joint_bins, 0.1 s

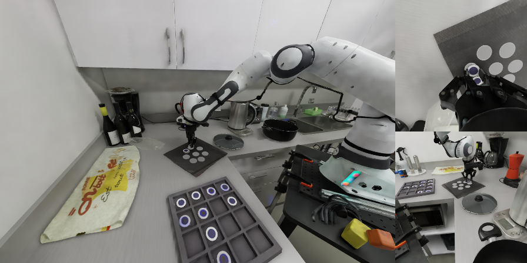R joints -4 63 15 -73 -19 135 -44, 726 90 31, 0 0 -100, -87 50 0, 35. Camera 299 654 498, 49 -74 -46, -83 -56 2

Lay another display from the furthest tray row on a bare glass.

129 132 128 133 128 127 128 0
